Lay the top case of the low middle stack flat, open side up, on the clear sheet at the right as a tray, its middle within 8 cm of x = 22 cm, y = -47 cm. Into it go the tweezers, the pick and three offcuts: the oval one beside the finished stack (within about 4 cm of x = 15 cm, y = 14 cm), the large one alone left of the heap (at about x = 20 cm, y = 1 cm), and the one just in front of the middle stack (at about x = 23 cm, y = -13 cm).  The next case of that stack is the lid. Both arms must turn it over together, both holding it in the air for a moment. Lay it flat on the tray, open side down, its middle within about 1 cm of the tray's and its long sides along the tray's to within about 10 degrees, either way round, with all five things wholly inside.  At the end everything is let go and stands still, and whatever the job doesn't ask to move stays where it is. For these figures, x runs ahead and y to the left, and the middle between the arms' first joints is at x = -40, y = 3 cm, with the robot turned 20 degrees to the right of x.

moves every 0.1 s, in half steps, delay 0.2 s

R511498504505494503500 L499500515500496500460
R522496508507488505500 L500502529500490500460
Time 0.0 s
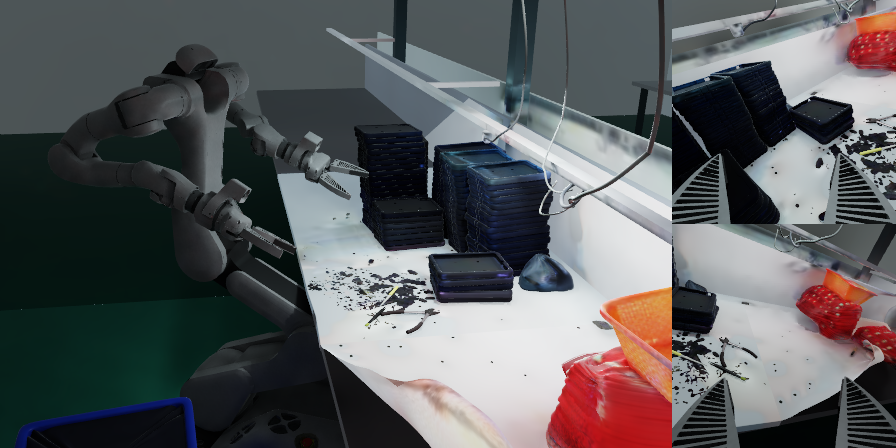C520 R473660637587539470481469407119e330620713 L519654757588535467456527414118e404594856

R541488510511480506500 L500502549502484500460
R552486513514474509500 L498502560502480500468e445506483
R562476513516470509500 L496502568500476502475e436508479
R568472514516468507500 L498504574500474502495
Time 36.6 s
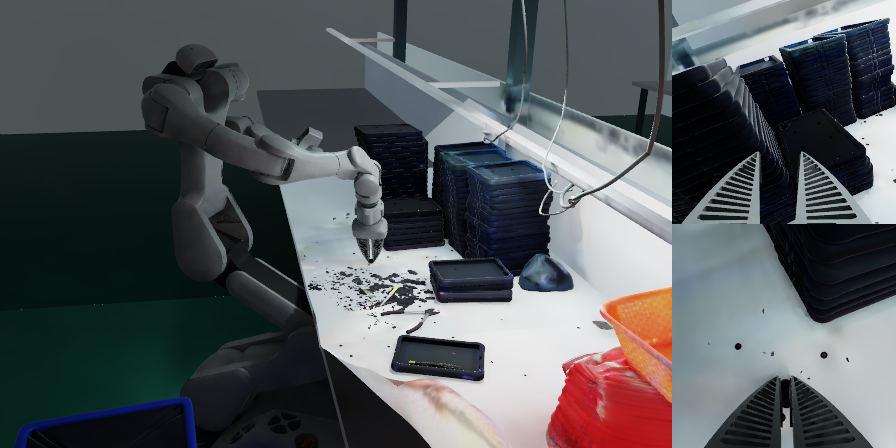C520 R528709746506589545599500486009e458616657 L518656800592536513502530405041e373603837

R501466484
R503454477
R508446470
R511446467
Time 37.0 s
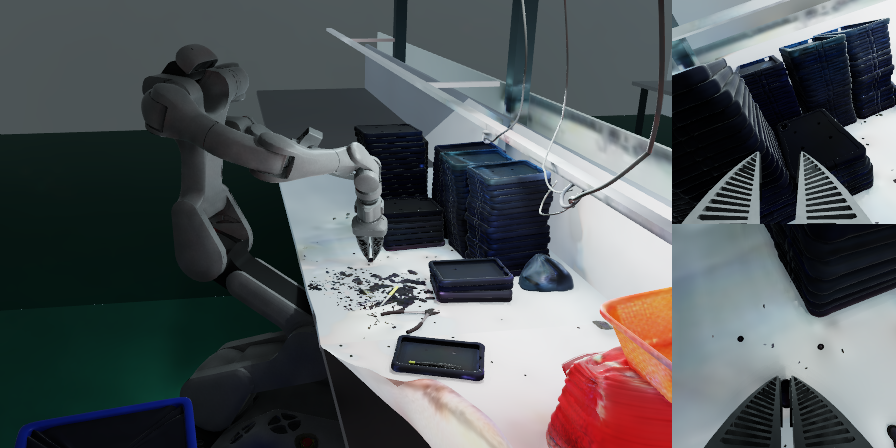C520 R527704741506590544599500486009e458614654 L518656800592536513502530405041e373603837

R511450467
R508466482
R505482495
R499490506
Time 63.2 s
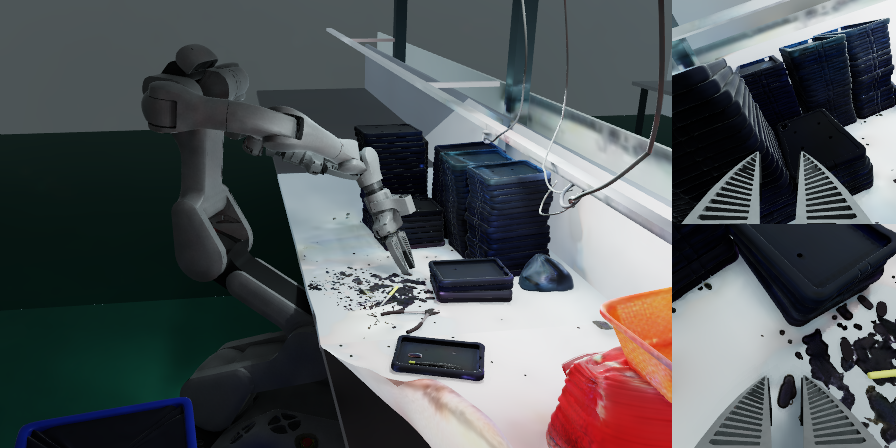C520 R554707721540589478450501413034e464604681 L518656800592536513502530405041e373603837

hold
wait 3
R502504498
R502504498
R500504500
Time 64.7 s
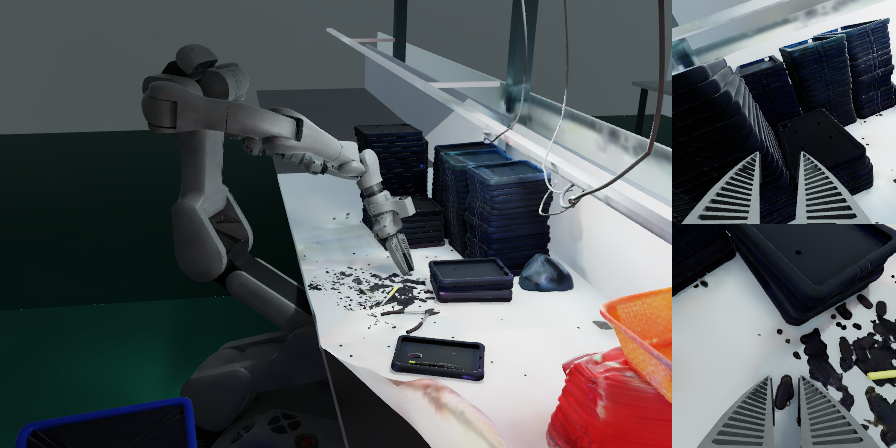C520 R554709720540589477450500413028e464605681 L518656800592536513502530405041e373603837

R500500500502500500485
R500500500502500500485
R498500498500502502493e496508501
Re497510503
hold
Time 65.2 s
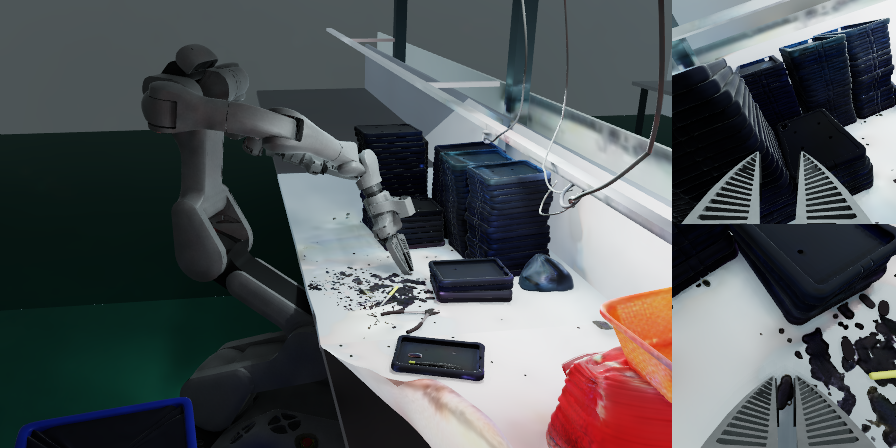C520 R554709720540589478451500413018e464605681 L518656800592536513502530405041e373603837

hold
R500500500500500500506
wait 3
R498494500
R494488501
R490474502
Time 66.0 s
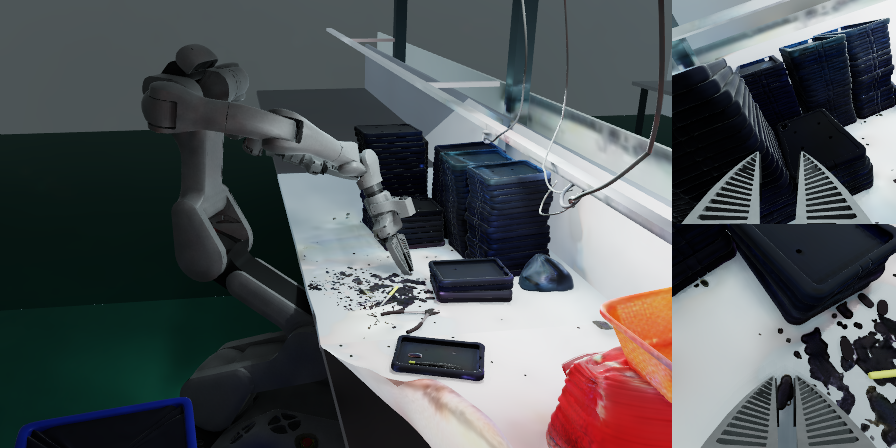C520 R554709720540589478450500413018e464604680 L518656800592536513502530405041e373603837

R493462497
R499450484
R500444471
R502444463
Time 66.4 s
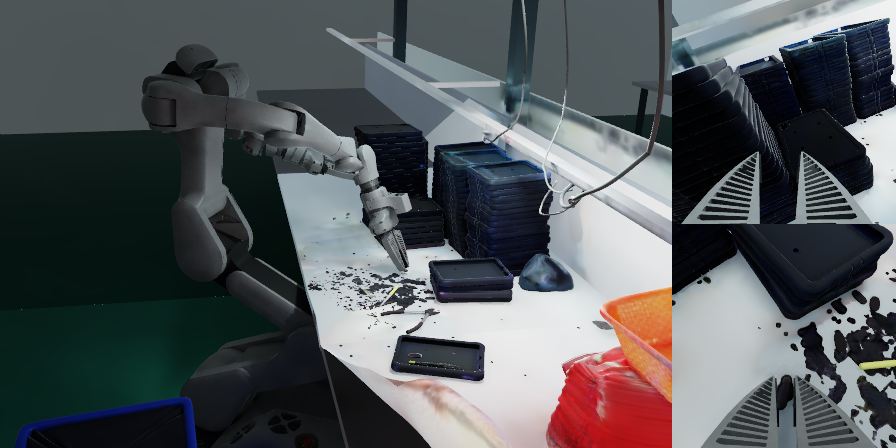C520 R550704720539590478451500413018e466598676 L518656800592536513502530405041e373603837

R504448462
R505466476
R508482490
R506492501
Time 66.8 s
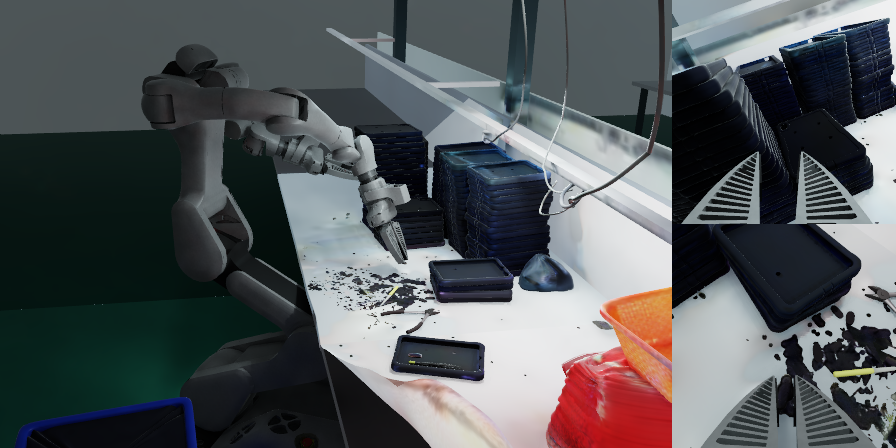C520 R549697715539589478451500413018e468590670 L518656800592536513502530405041e373603837

R505494503
R505494503
R505494503
R505494503
R502496502
hold
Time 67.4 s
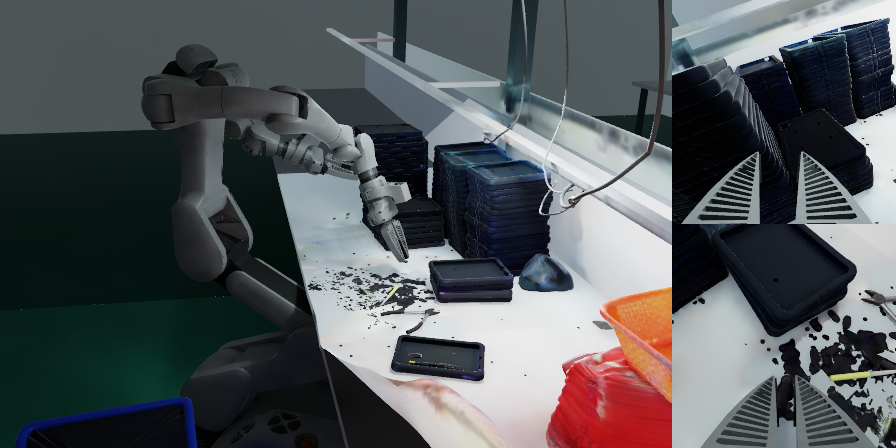C520 R550696714539589477450500413018e468589669 L518656800592536513502530405041e373603837

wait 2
R502500481
R502500461500496498500
R505498440500494498500
R506498425500496498500e489496431
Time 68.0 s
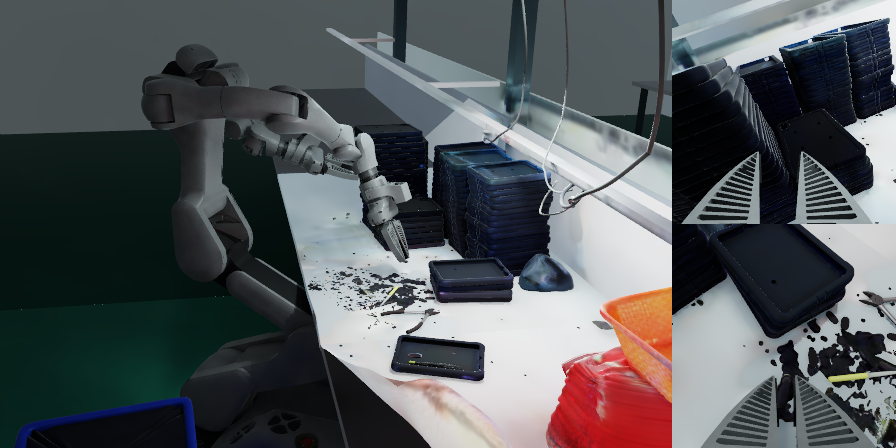C520 R550696711540589478451500413018e468589665 L518656800592536513502530405041e373603837

R508496421499496496500e487498429
R498504423500496498500
R498506425498494500500
R506498423500494498500
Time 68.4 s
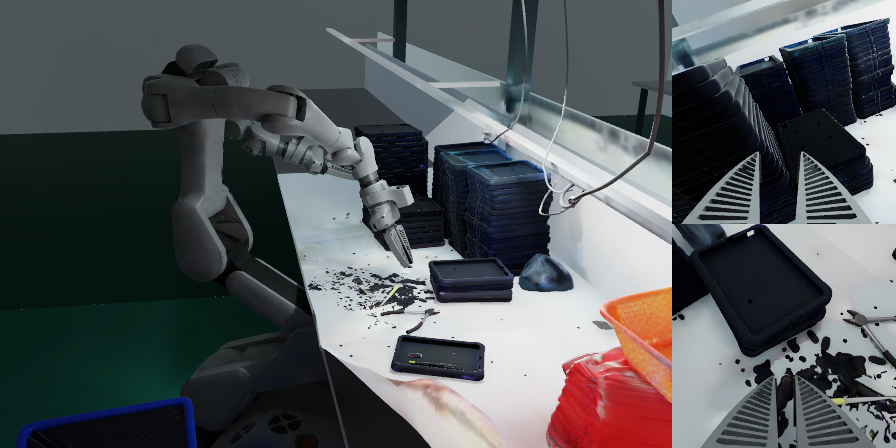C520 R551695699542588479454501411018e466587655 L518656800592536513502530405041e373603837

R506498423500494498500
R504498423500496498500
R504498425500494498500
R502498424500494498500
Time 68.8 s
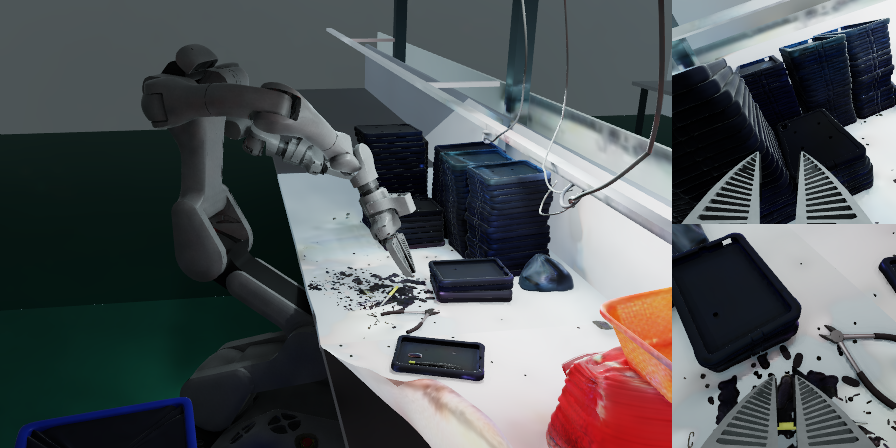C520 R552695684544587480458501409018e463583644 L518656800592536513502530405041e373603837

R502498424500494498500
R504498425500496498500
R502500424500496498500
R502500424500494498500
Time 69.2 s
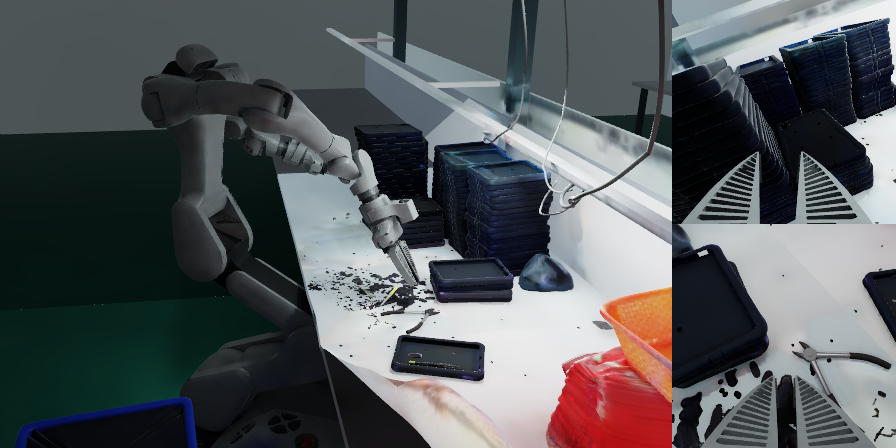C520 R553695668547586481462501408018e457580633 L518656800592536513502530405041e373603837

R502500426500494498500
R502498426500494498500
R502498424500496498500
R502498422498496498500
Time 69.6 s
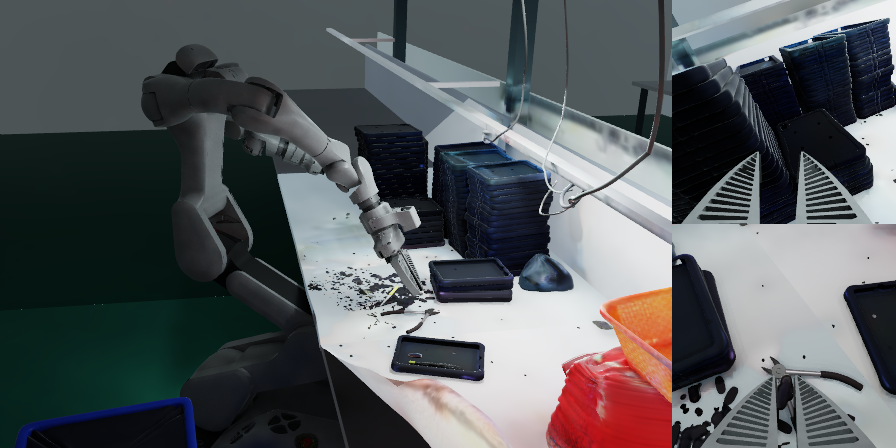C520 R554695654549586483466501406018e452578626 L518656800592536513502530405041e373603837

R502498424497496497500
R502498426500494498500e464508467
R502498424500494498500e464512467
R498504425
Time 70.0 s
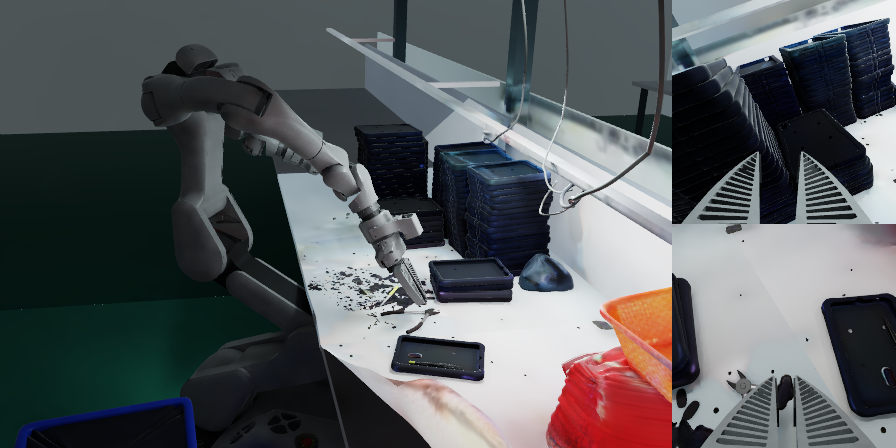C520 R555694642551584483469500405018e447576621 L518656800592536513502530405041e373603837

R496508425502496500500
R498506425500494498500
R498502423
R501500426500496498500
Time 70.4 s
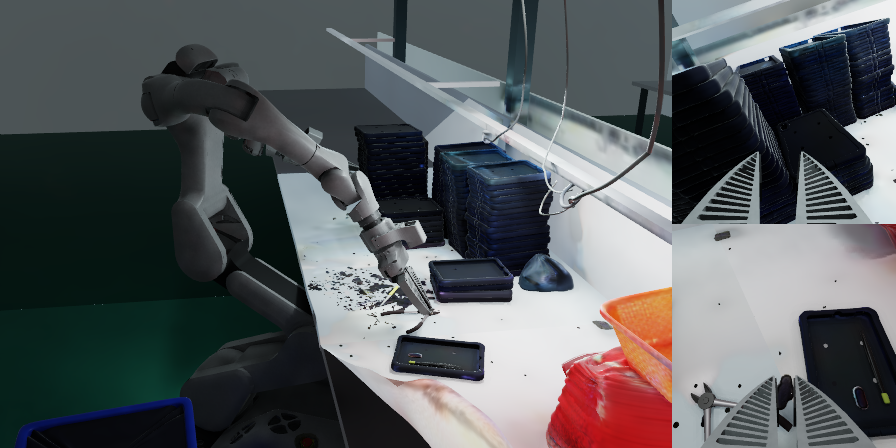C520 R556694627553583486473500404018e441578616 L518656800592536513502530405041e373603837

R502500424500494498500e476518483
R500504422500494498500e476522485
R496526431
R496538444500498502500
